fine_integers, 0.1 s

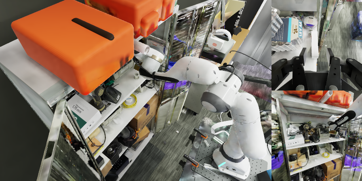R 664 -226 367, -6 -61 -79, -100 7 2, 45. Camera 266 660 1215, 35 -55 -76, -85 -53 0
66379,-22586,36730,17668,-18884,5797,4546

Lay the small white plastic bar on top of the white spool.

66888,-23454,34516,17632,-18901,6038,4587
